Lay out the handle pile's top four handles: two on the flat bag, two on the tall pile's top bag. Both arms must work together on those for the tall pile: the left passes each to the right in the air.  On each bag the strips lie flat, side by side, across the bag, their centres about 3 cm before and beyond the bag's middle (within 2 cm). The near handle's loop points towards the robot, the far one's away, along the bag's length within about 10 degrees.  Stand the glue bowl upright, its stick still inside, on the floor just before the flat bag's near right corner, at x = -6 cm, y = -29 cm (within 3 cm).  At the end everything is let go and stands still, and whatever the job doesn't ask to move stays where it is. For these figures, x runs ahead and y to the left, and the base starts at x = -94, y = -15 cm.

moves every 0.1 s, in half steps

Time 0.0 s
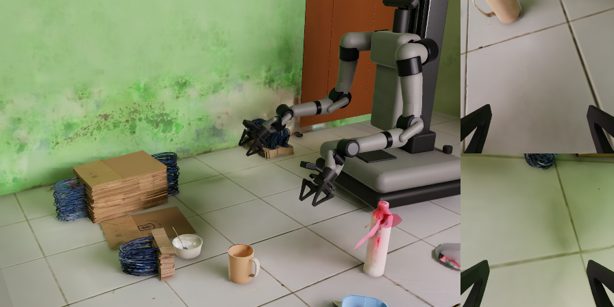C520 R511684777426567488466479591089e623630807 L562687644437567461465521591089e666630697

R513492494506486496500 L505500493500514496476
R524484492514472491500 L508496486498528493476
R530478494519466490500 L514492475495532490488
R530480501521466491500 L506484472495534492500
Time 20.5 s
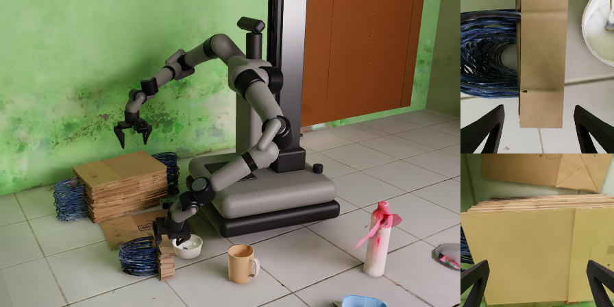C520 R401656710500600499415500447089e448585784 L443701596472591531591516537064e530609605

L500518500
L501516503
L501514503
L502512501
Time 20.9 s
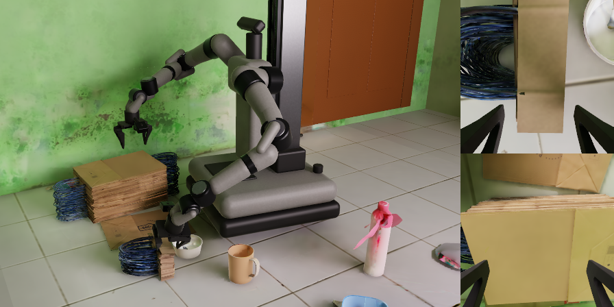C520 R401656710500600499415500447089e448585784 L443703596472591531591515537064e530610605

L502510501
L502508501
L500504500
hold
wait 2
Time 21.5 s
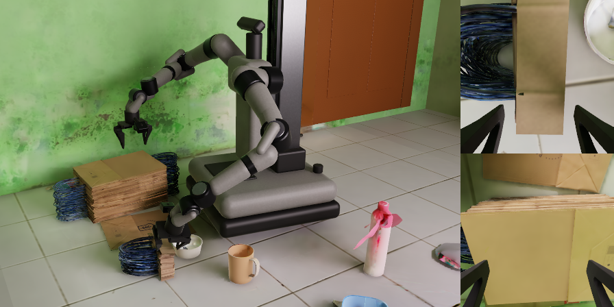C520 R401656710500600499415500447089e448585784 L443704596472591532591516537064e530611605

hold
hold
L500504500
L500506500
L501504503
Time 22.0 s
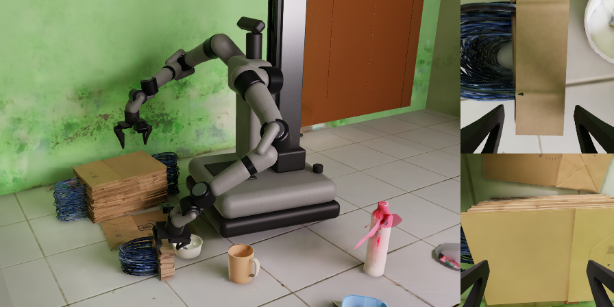C520 R401656710500600499415500447089e448585784 L443704596472591531592516537064e529611606

L499502502
L502502501
hold
L502502501500502500474
L502502501500500500474
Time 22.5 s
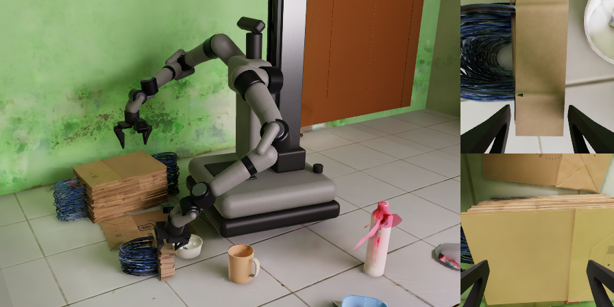C520 R401656710500600499415500447089e448585784 L443704596472591532592516537048e529611606

L500502500500500500486
hold
hold
hold
L500502500500500500506
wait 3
L499476502
L496450505
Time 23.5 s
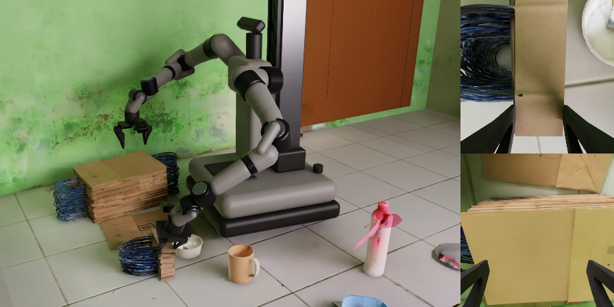C520 R401656710500600499415500447089e448585784 L444702597472590532592515537043e530610605

L486446527
L476458542
L471478562
L467490567499500502500
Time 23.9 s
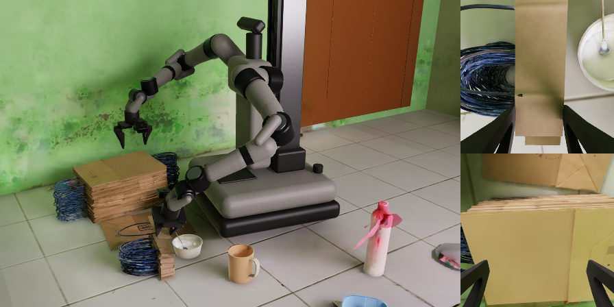C520 R401656710500600499415500447089e448585784 L440695605473591531592515537043e531606604

L467496569
L473494546
L472494541499500502500
L471496551
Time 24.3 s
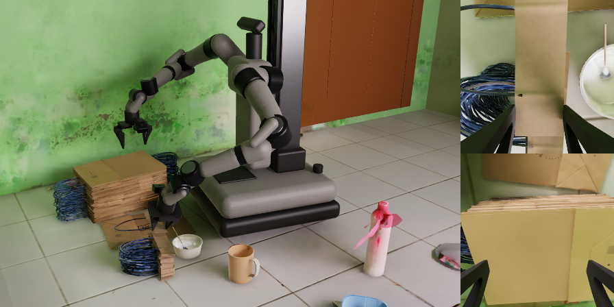C520 R401656710500600499415500447089e448585784 L436695613473591530591515538043e529608604

L462494576
L471494557501500503500
L473496545
L468498552
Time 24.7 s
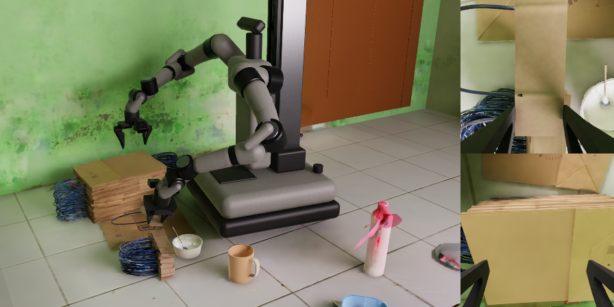C520 R401656710500600499415500447089e448585784 L430695625473592529591515539043e525612607

L462498576
L473496556
L475506546500500500500
L472520547
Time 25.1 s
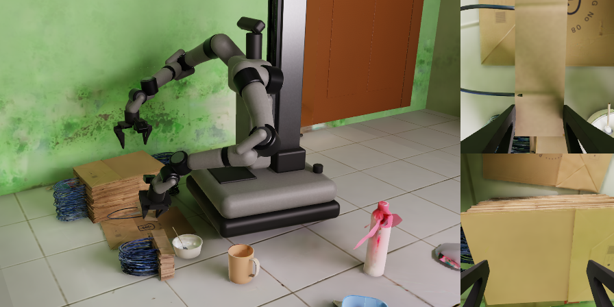C520 R401656710500600499415500447089e448585784 L425695635472591529591516539043e521616610

L469526568
L472536564
L475546553
L476552549
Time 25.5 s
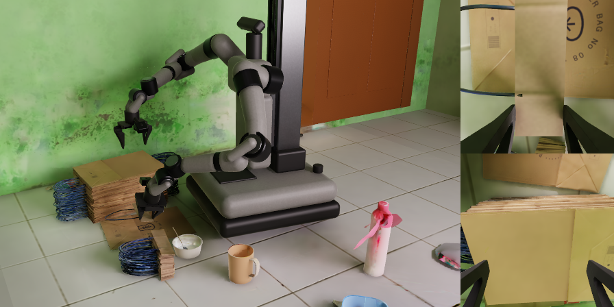C520 R401656710500600499415500447089e448585784 L418704647473592529591515538043e514625617

L483532536
L485536537500500500500
L481542534
L484544539
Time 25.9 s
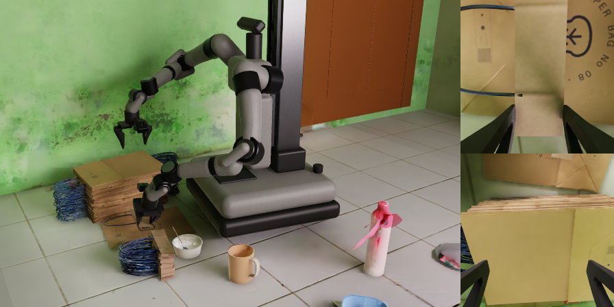C520 R401656710500600499415500447089e448585784 L415712653473592528591515539043e509630623

L488526532
L491526520
L491526512
L495526513
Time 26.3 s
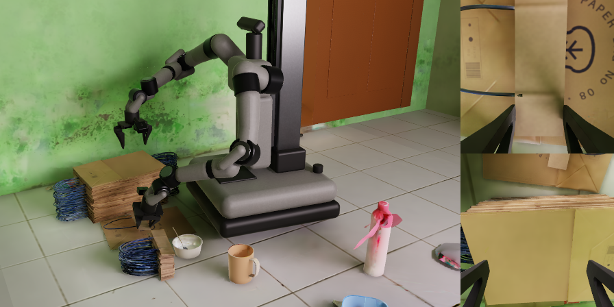C520 R401656710500600499415500447089e448585784 L414717657473592529591514538043e507632627

L496520511
L495512507
L494510504
L496512501
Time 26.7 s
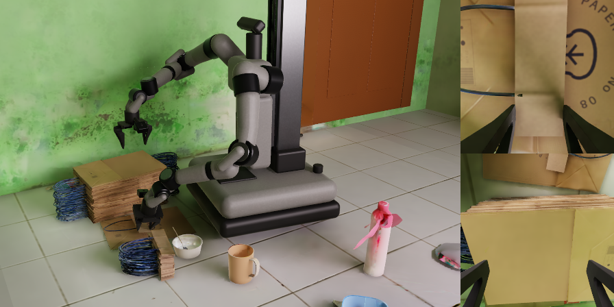C520 R401656710500600499415500447089e448585784 L414720658473592529591515538043e506634629

L497516501
L497512501
L497508501
L496506501
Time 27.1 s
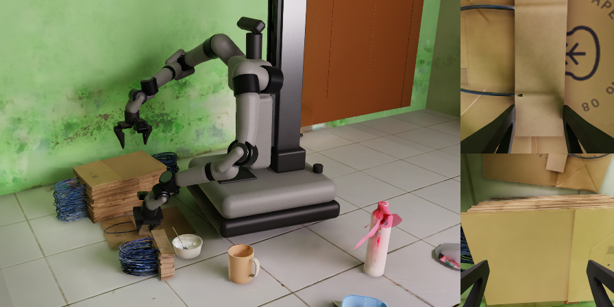C520 R401656710500600499415500447089e448585784 L414722658473592529591514538043e505634630

L497506501
L499504502
hold
hold
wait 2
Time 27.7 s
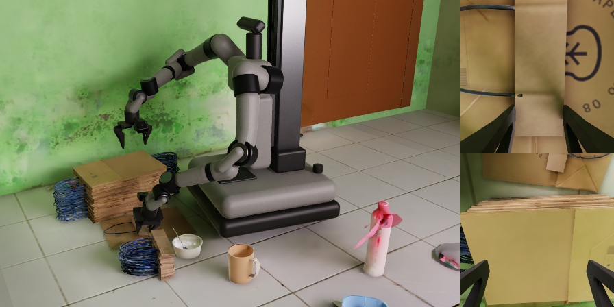C520 R401656710500600499415500447089e448585784 L414723658473592529591515538043e505634630

hold
hold
hold
L500502500500498500514
L500502500500498500511
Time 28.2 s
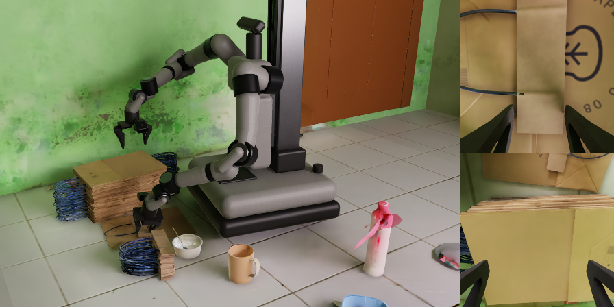C520 R401656710500600499415500447089e448585784 L414723658472592529591515539050e505634630

L499500502500500500506
hold
hold
hold
L501470496
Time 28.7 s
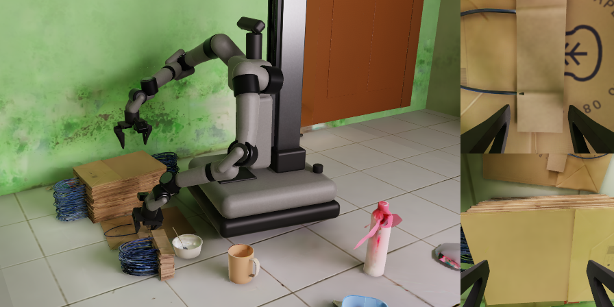C520 R401656710500600499415500447089e448585784 L414722658472592529591515539053e506634630

L503438492
L511418476502502501512
L521420454504502499512
L536426434504502499507
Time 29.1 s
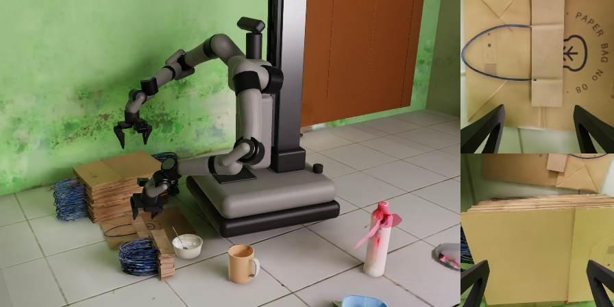C520 R401656710500600499415500447089e448585784 L414708656471590532591516539064e510629622

L539426421506502500500
L540446423506504500500
L536464430504504499500
L537476443504504499500
